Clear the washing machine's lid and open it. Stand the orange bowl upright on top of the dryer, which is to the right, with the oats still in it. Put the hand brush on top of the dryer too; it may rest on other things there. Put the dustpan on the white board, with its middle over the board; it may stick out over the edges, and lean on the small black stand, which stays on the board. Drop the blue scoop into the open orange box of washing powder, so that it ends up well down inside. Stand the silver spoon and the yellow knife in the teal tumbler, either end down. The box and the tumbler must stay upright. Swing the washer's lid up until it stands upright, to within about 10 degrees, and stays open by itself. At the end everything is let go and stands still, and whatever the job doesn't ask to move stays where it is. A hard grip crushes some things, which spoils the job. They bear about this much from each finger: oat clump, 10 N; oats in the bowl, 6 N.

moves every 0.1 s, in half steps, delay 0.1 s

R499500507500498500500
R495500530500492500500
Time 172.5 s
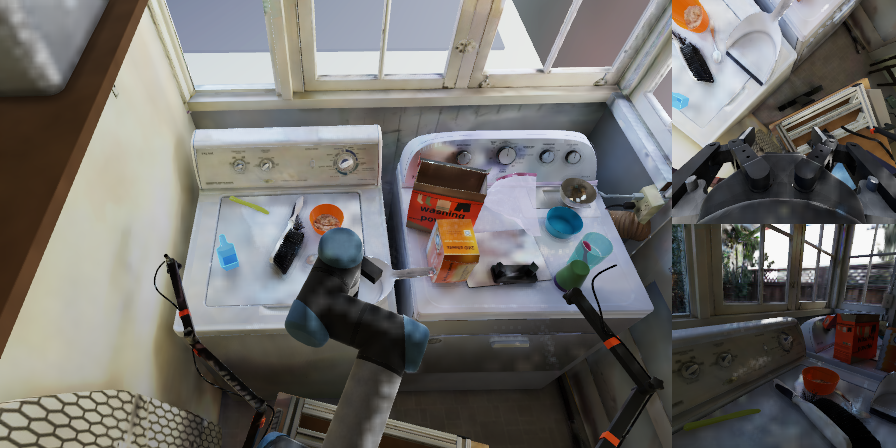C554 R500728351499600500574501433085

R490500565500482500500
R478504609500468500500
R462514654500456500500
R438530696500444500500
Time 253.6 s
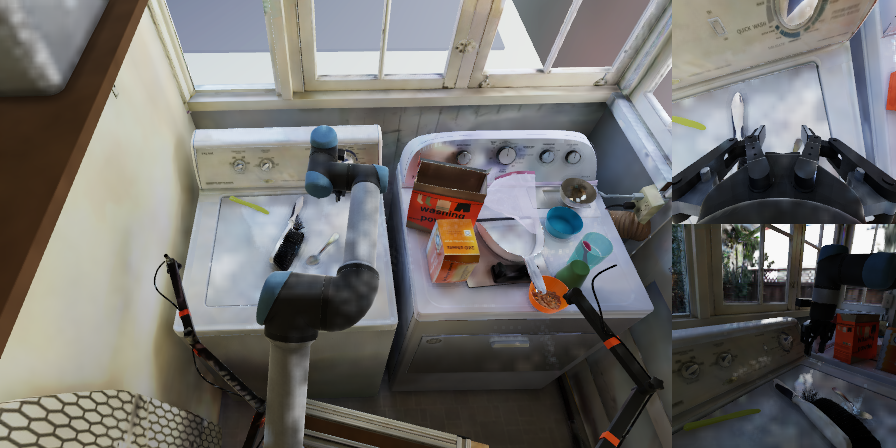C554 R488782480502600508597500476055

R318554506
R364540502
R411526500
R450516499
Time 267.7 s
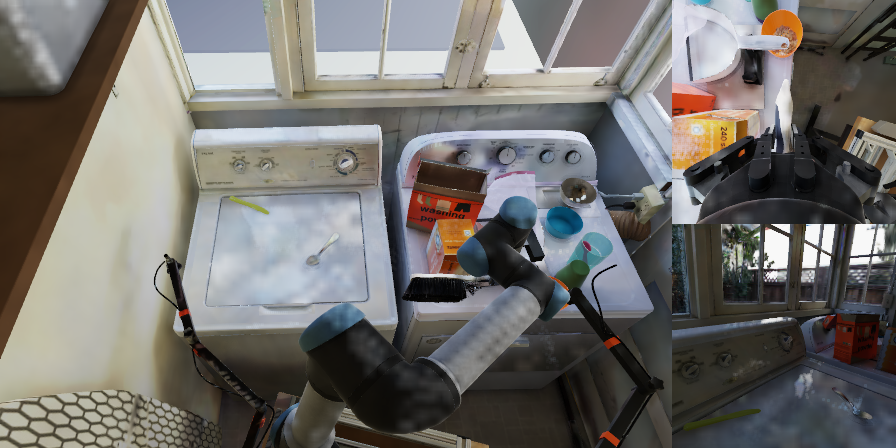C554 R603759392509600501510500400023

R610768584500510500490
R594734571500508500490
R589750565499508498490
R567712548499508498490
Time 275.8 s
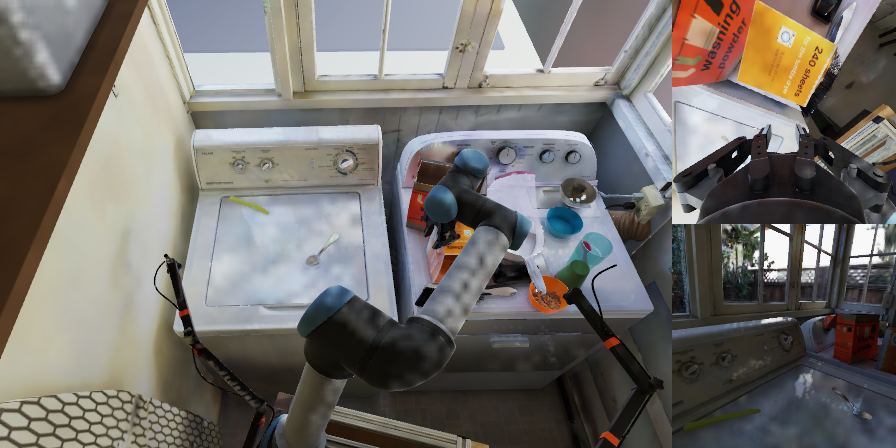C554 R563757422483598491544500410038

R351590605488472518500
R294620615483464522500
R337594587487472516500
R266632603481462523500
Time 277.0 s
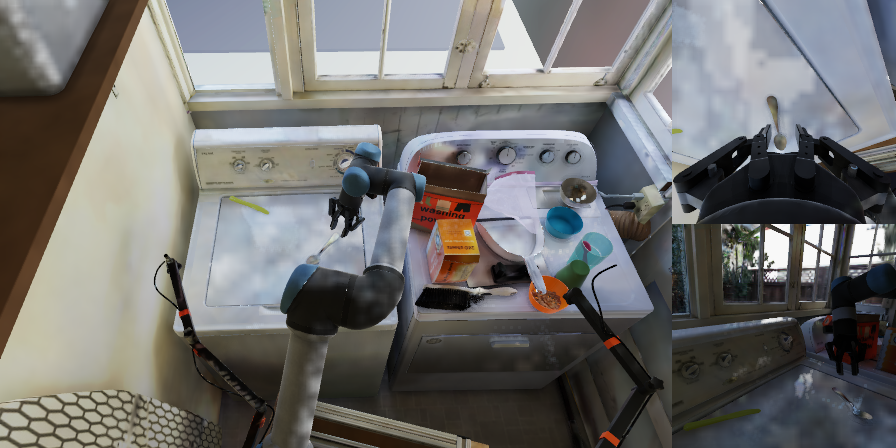C554 R498793454469589466574500433038

R477518501
R487512499
R490510497
R493508499
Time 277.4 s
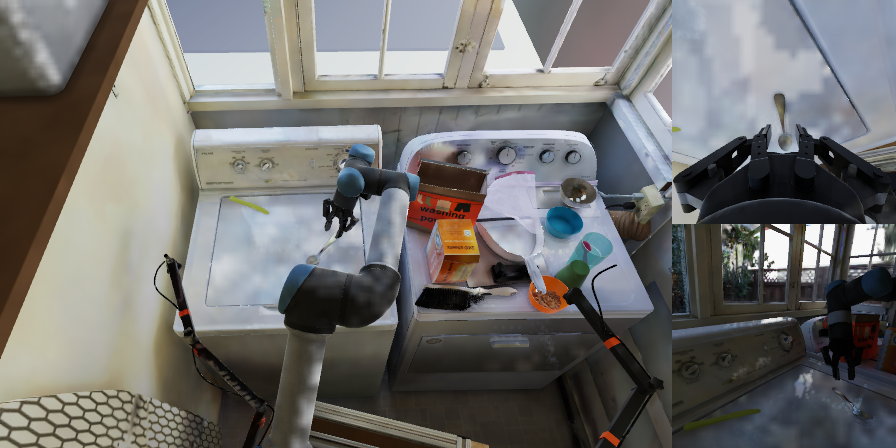C554 R495795454469588465575500433038

R495506498
R497504499
hold
hold
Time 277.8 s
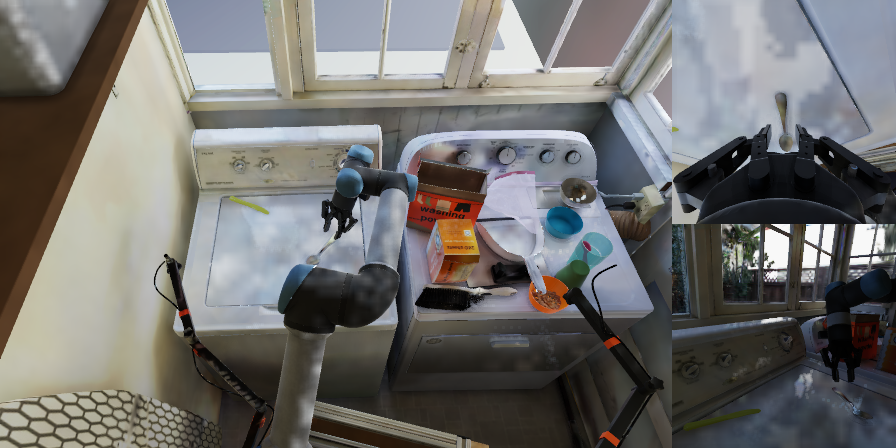C554 R494795454469588465575500434038

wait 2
R499518498500496500500
R493556494500488500500
R491576493500484500500
R491568493500486500500
R493550494500490500500
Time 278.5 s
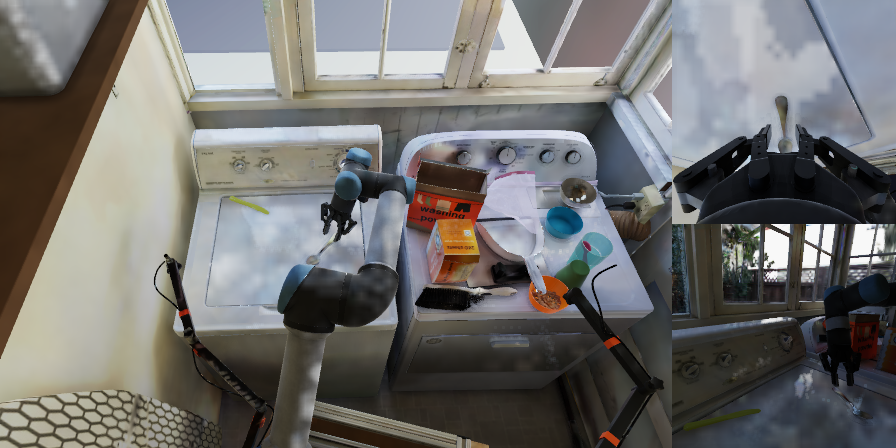C554 R494801454470588463578500437038

R496530495
R498516496
R499510498
R499506498
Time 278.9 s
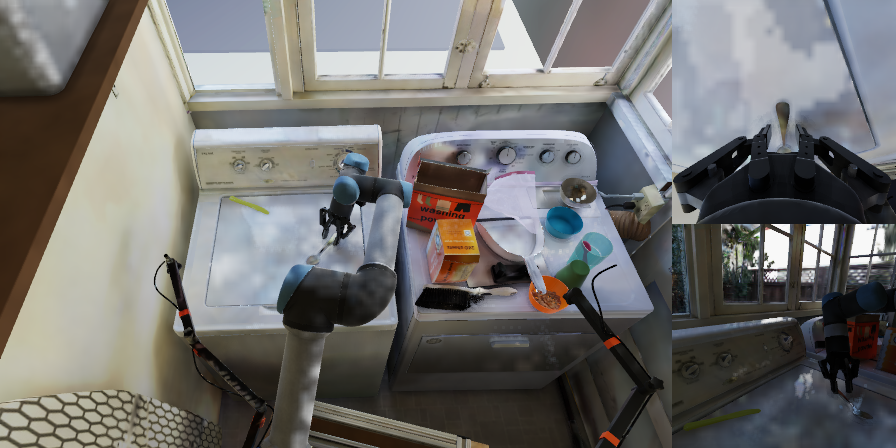C554 R493804453471588463579500439038

R500504500
hold
hold
hold
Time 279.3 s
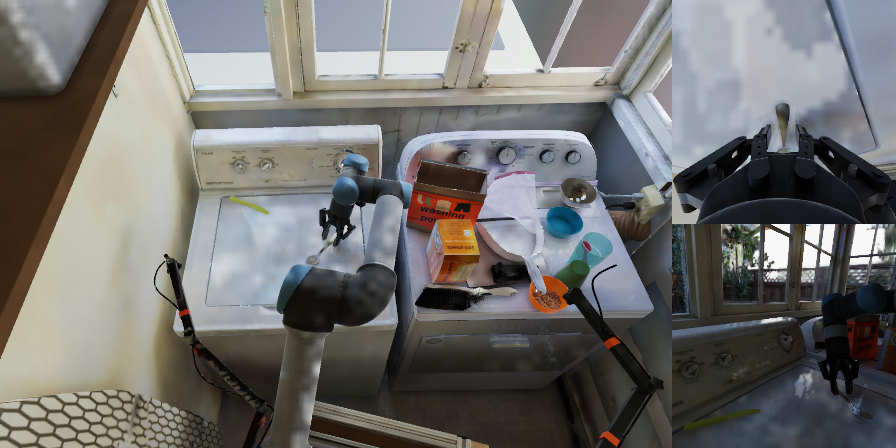C554 R493805453471588462579500439038

hold
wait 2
R500498500500500500462
R500498500500500500462
R500498500500500500462
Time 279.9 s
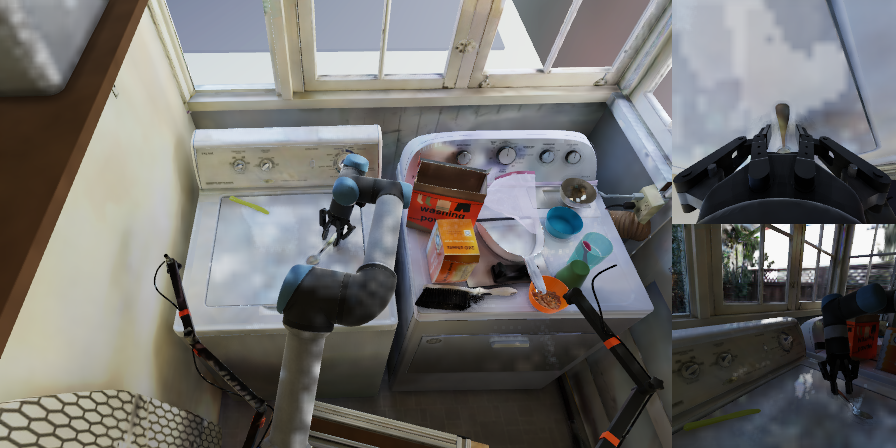C554 R493805453471588462579500439037

hold
R500498500500500500477
R500500500500500500487
R500500500500500500487
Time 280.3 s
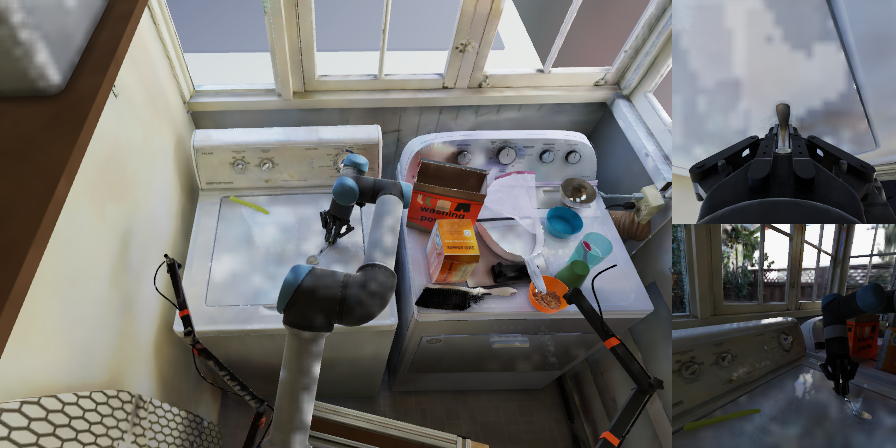C554 R493805453471588462579500439013

R500500500500500500487
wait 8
R504474500507506486490
R507450501514512471490
R540414497522518459490
R571386494524522449490
R604370490527524445490
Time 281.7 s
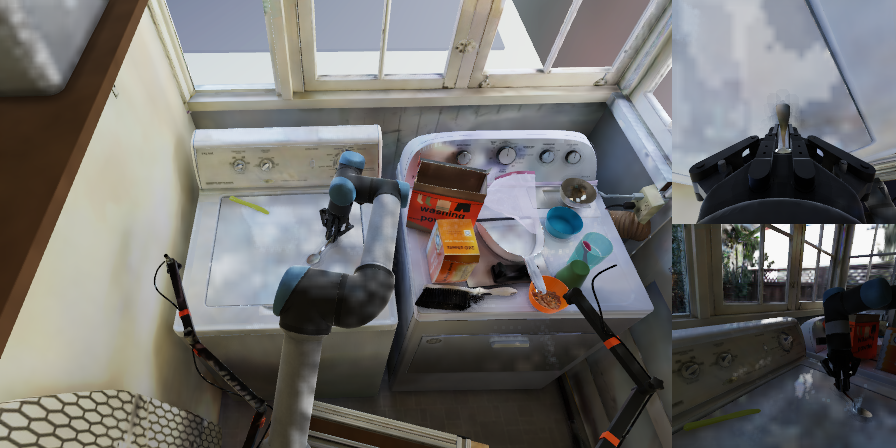C554 R495801453478592467577495436013

R627362487528526443490
R603392488523520456490
R611392487523520456490
R618390486525522455490
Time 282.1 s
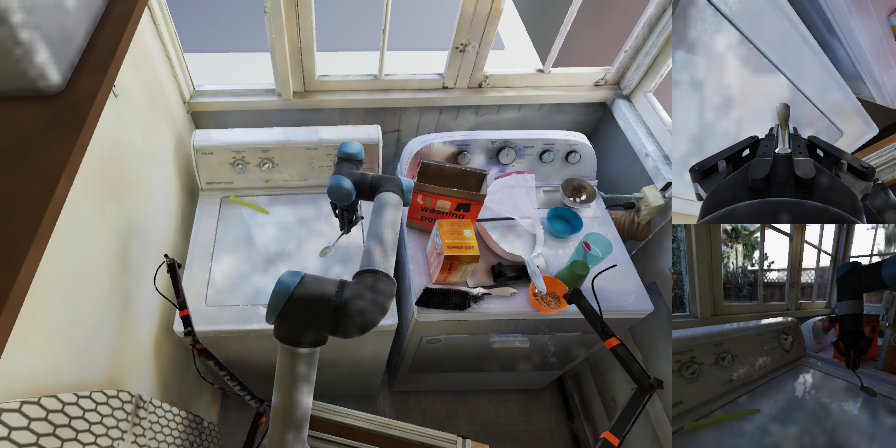C554 R509785452499598480567486427013

R632378485525524451490
R608402488521518461490
R615396485522520459490
R621390485523520456490
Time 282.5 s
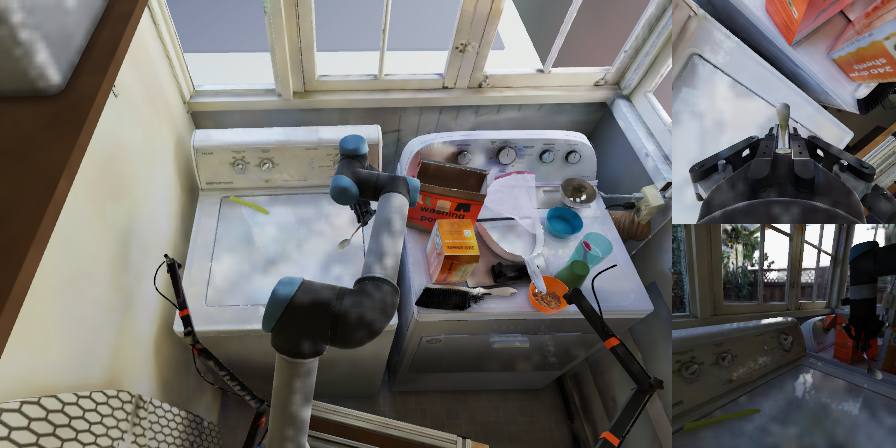C554 R521774451513598487559482421013

R634378484525522451490
R609402486520518459490
R614396483521520457490
R619390484523522456490
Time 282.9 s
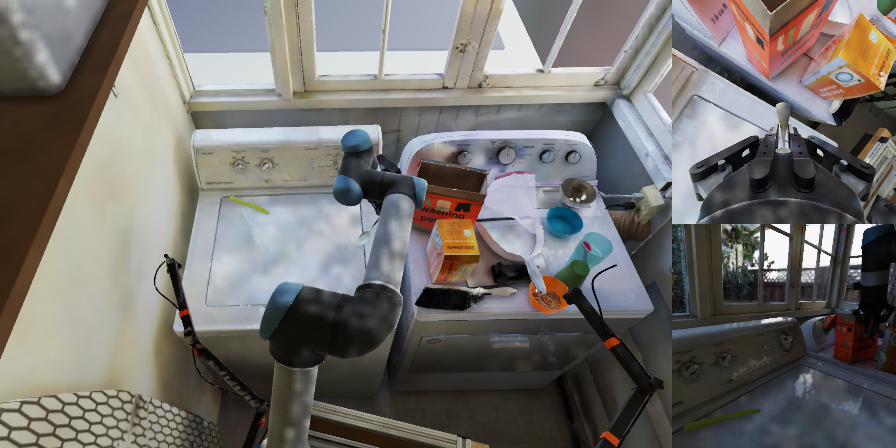C554 R536760449532594495548479415013

R633378482525524451490
R606400484521518461490
R614394483522520459490
R620390481523520456490
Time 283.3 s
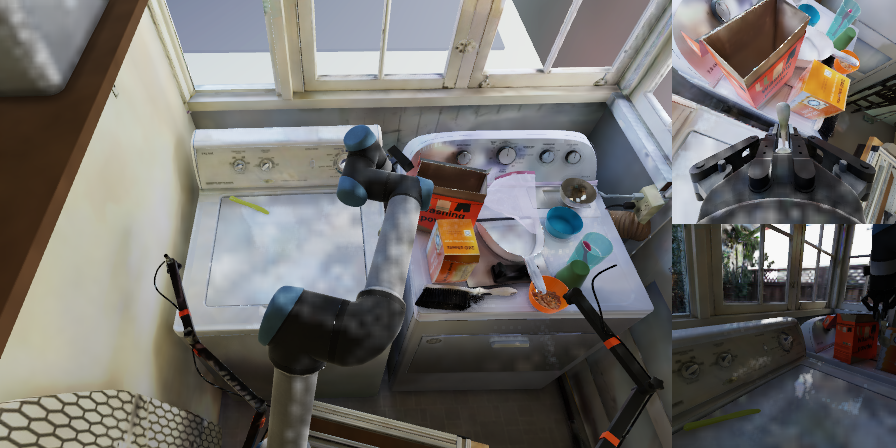C554 R548749448547588499538479410013

R632378480525522451490
R607400482520518459490
R613394481521520457490
R617388480523522456490
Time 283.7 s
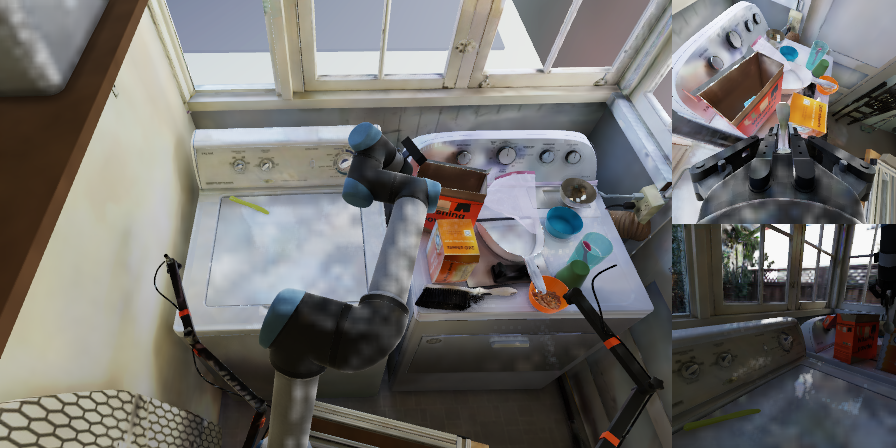C554 R564735447564577503526482405013

R632376478525524451490
R605400483521518461490
R611392480522520459490
R580422484516514470490
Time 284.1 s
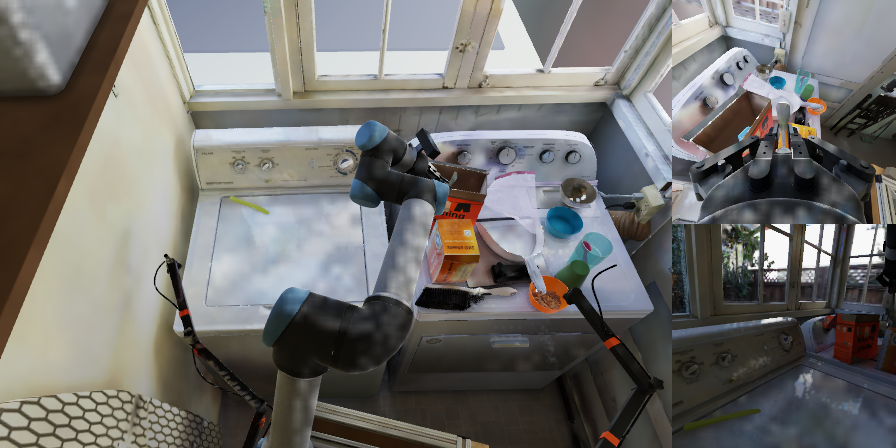C554 R576724445576565503516486402013

R558444489511510478490
R536468492507506486490
R522482495504504494490
R514492497
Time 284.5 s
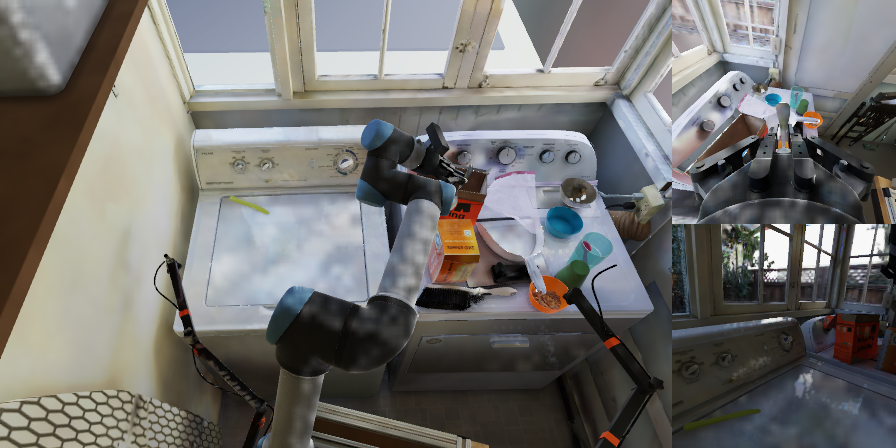C554 R583716444582556503510490401013

R510496498
R506498498
R504500498
hold
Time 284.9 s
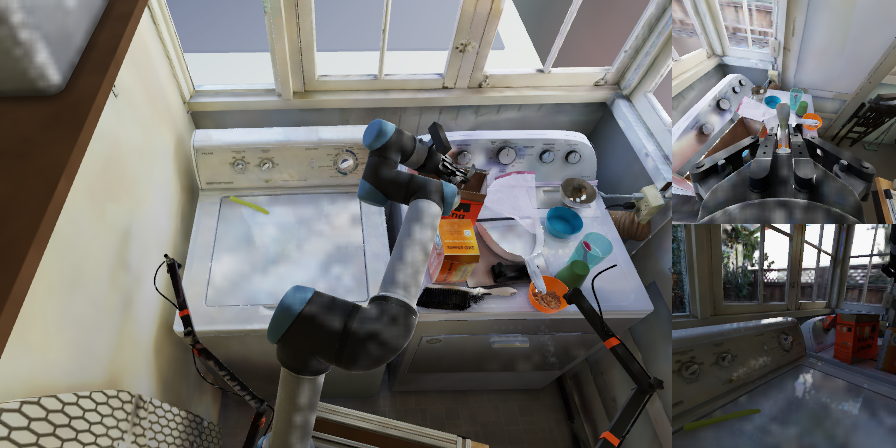C554 R584716443583556503510491401013

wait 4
R522506506
R587520523504498500490
R684542537509498501490
R798562540514496498490
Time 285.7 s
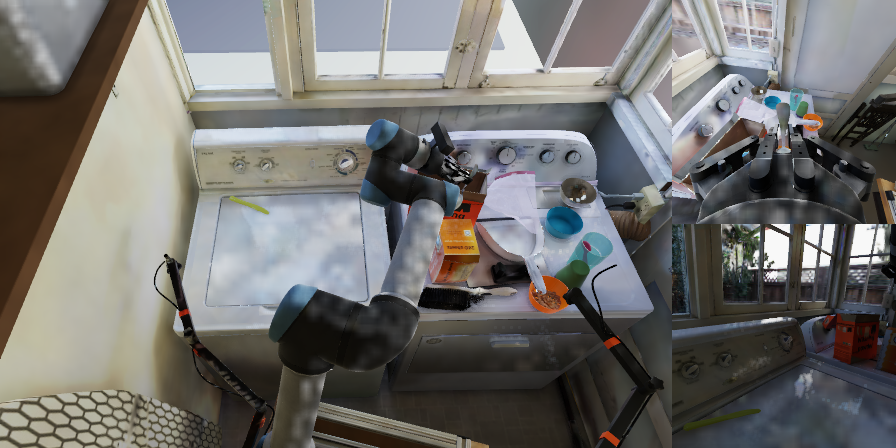C554 R588717444583556503510491401013

R764554532512496497490
R704540518510496498490
R759550499511494491490
R699538494508496492490
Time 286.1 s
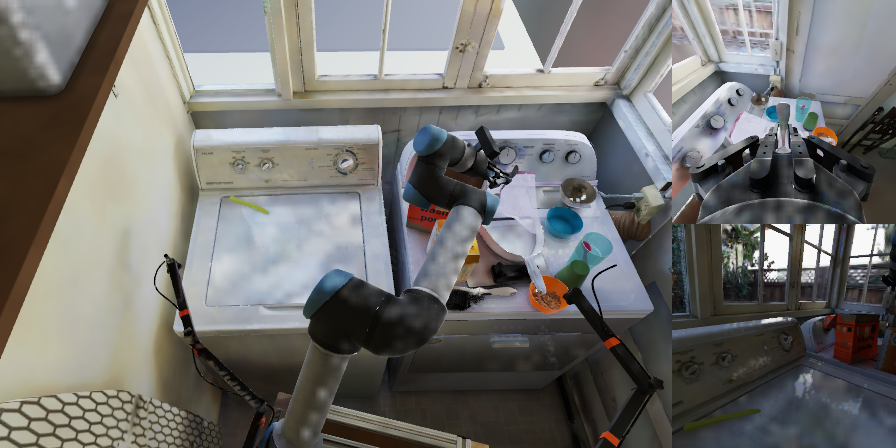C554 R621723449583556507511497401013

R794556468511494485490
R736544468508496488490
R801556432509494479490
R731542442506494482490
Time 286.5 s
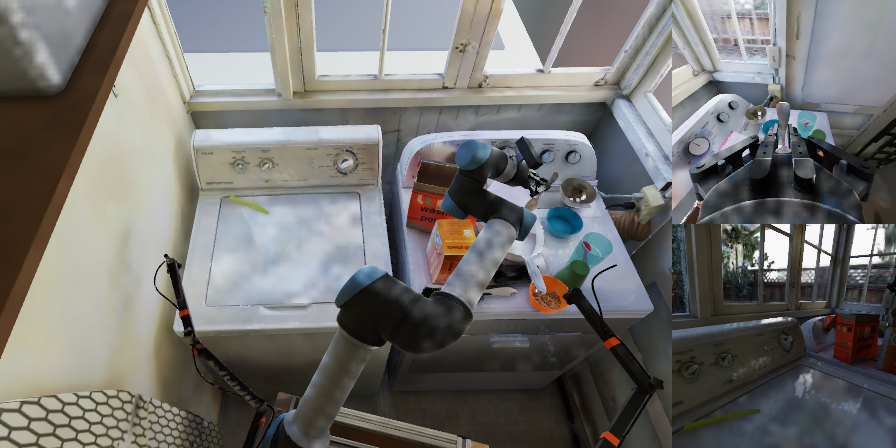C554 R652729446585551511513500401013

R768548409505494476490
R698536425503496481490
R707538408502496478490
R670532415501496480490
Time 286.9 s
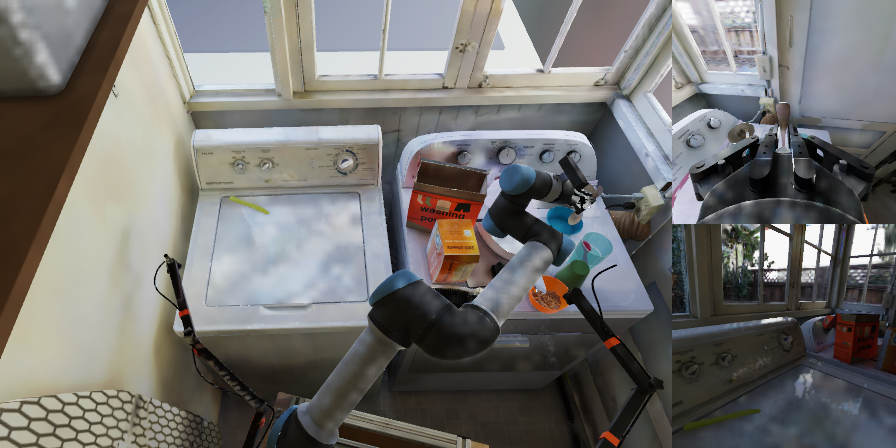C554 R680735437589543514515501401013

R625524436498496486490
R581516456498498490490
R544508475
R521504487
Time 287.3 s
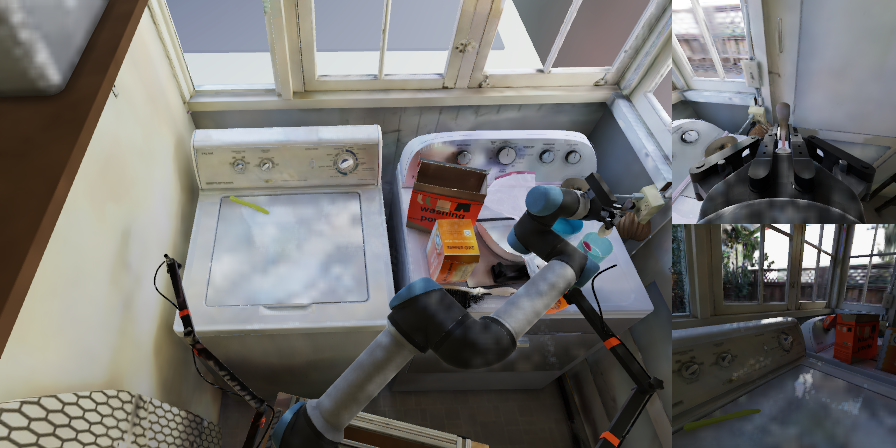C554 R695737429591538515516500401013

R510502494
R504500498
hold
hold
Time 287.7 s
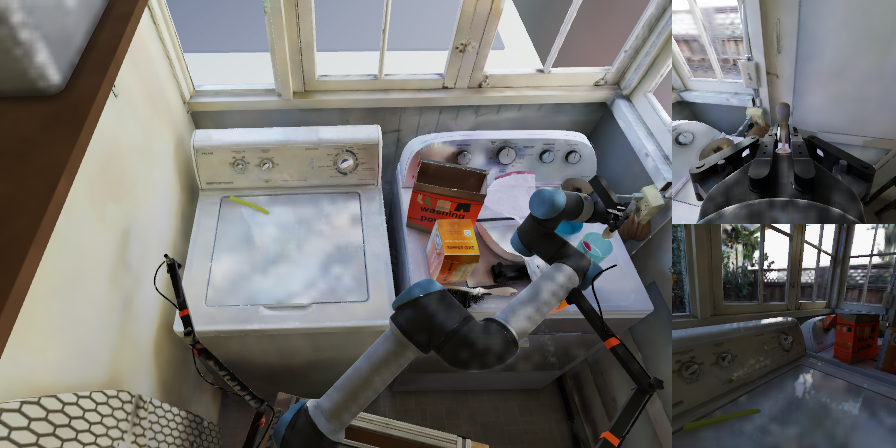C554 R696738428591537515516499401013

hold
hold
R508576503499500509490
R519718505496500528490
R518714506495500526490
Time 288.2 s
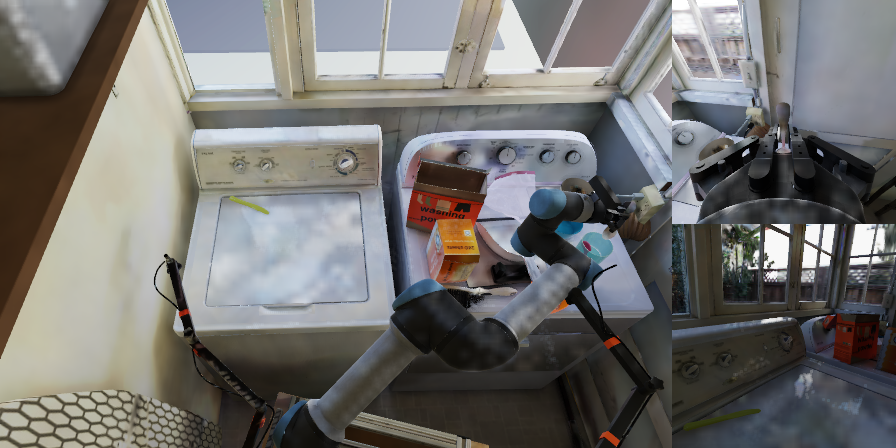C554 R696740429591538515517500401013

R516760502496500532490
R511696500497500523490
R506638498496500517490
R501582497497500510490
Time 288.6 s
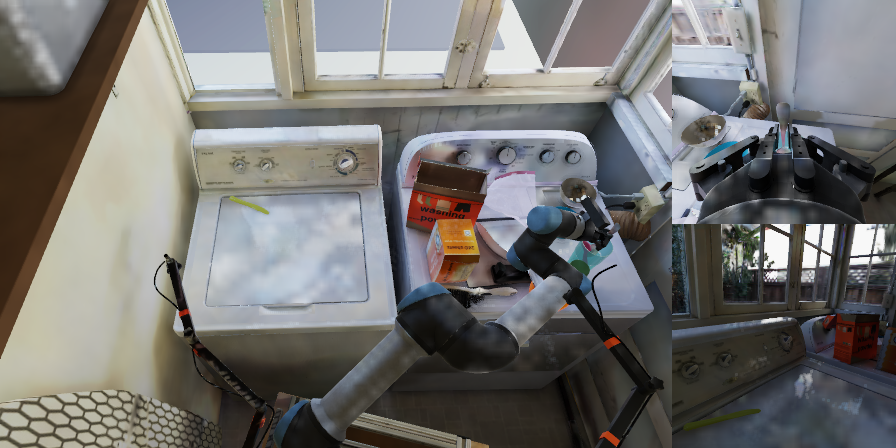C554 R699766429586548515517500401013

R501544497499500507490
R499526498
R499516498
R499512498
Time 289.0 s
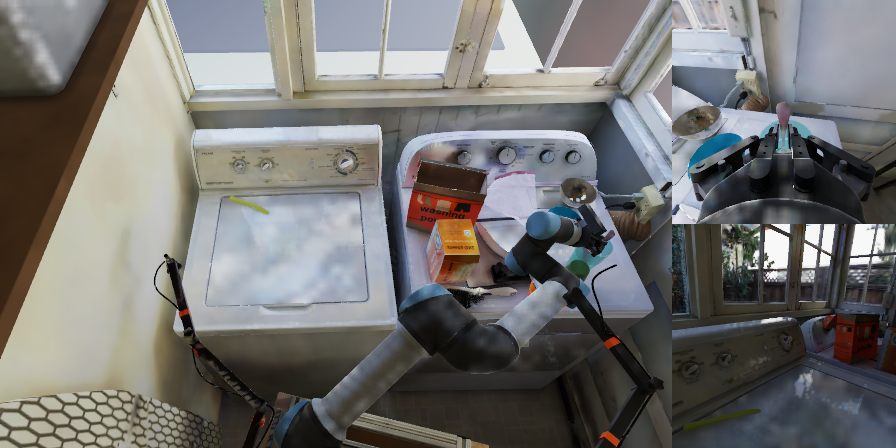C554 R699774429585551514517500401013

R499506498
hold
hold
hold
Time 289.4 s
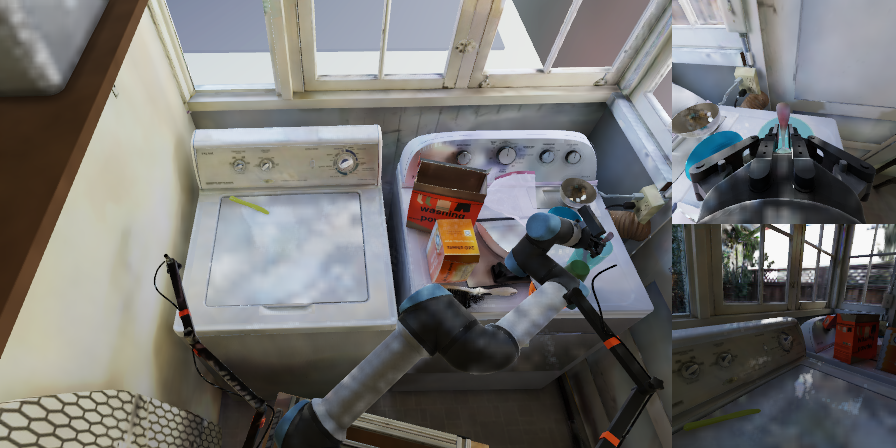C554 R699775429584552514517500401013

R500494500
R500494500
R500494500
R500494500
R500494500
R500494500
R500494500
R500494500
R500494500
R500496500
hold
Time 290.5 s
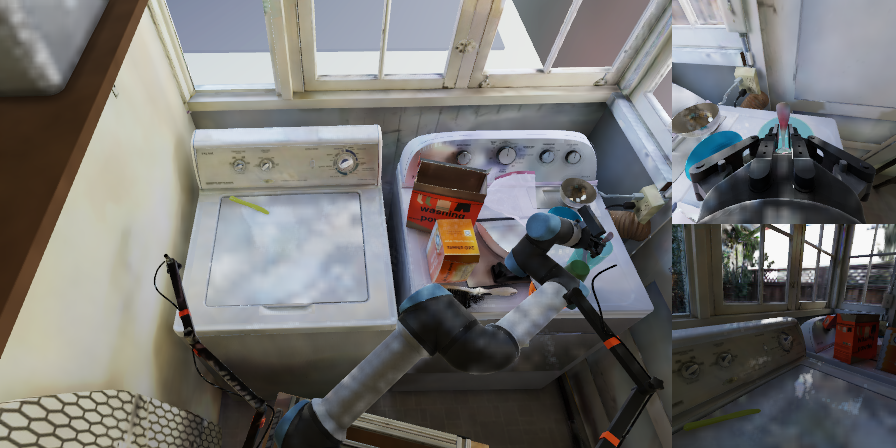C554 R699775429584552514517500401013

hold
hold
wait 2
R500500500500500500523
R500500500500500500523
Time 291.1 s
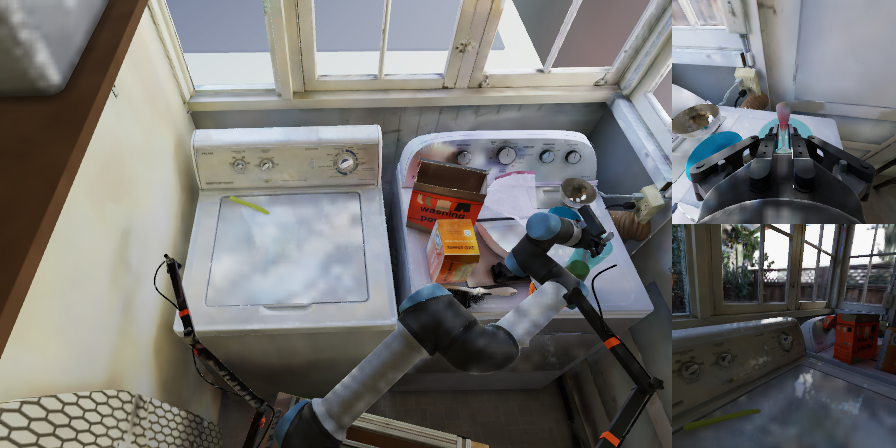C554 R699774429584552514517500401013

R500500500500500500523
R500500500500500500523
R500500500500500500513
hold
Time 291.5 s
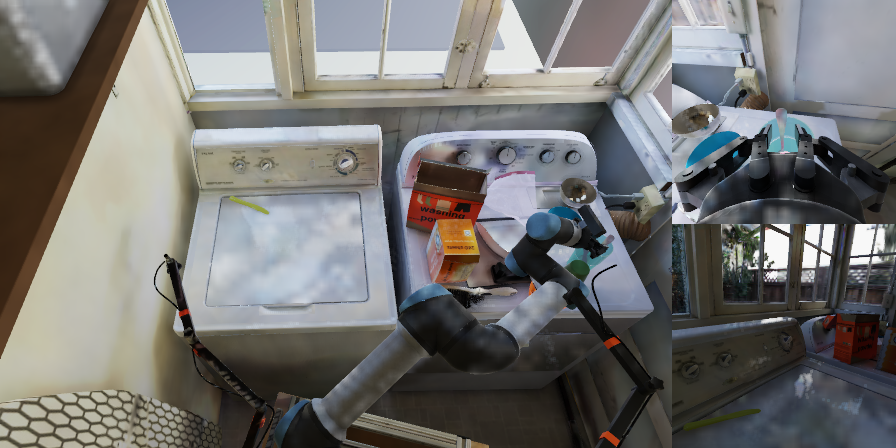C554 R699774429584552514517500401036

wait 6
R485480500
R471460497
R440426505
R414400516
